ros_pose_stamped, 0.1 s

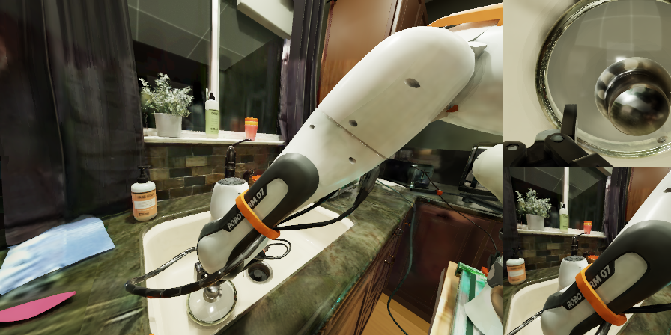R 488 454 -146, 14 4 -99, -7 100 3, 75. Camera 118 598 305, 81 -54 -21, -54 -84 6
pose: {position: {x: 0.4878, y: 0.4542, z: -0.1460}, orientation: {x: -0.033, y: 0.997, z: 0.016, w: 0.069}}
gripper: {position: 0.0750}

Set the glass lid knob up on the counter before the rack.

pose: {position: {x: 0.4943, y: 0.4603, z: -0.1600}, orientation: {x: -0.030, y: 0.996, z: 0.029, w: 0.077}}
gripper: {position: 0.0743}
